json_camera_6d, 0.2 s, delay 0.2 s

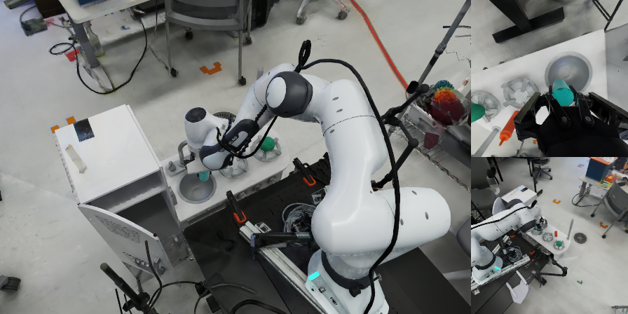R -126 63 1368, 0 58 81, -98 17 -12, 46. Camera 1240, 0 -57 -82
{"arm": {"position": [-0.126, 0.063, 1.368], "rotation": [0.212, 0.794, -0.570, -0.977, 0.173, -0.123], "gripper": 0.046}}

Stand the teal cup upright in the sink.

{"arm": {"position": [-0.158, 0.099, 1.397], "rotation": [0.203, 0.805, -0.558, -0.979, 0.165, -0.119], "gripper": 0.007}}
